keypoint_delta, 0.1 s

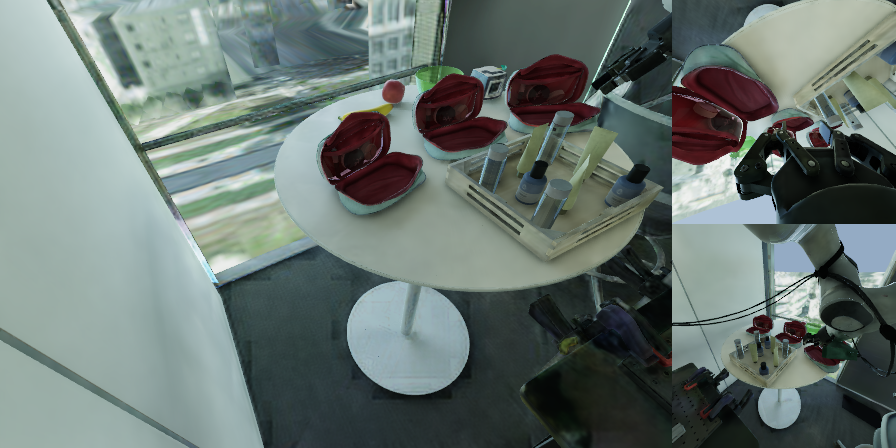R 594 346 762, -65 76 4, -33 -23 -92, 62. Camera 500, -5 70 71, 100 8 0

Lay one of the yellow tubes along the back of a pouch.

R510511492459474478496482477
